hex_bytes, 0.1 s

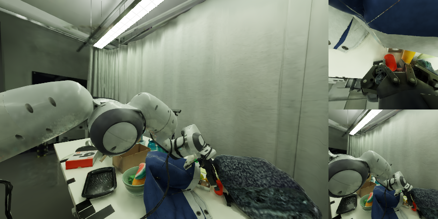R 294 418 596, 45 88 -13, 38 -5 92, 56. Camera 456, 0 4 100, 100 -3 0

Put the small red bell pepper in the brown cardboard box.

800800800800800800D24
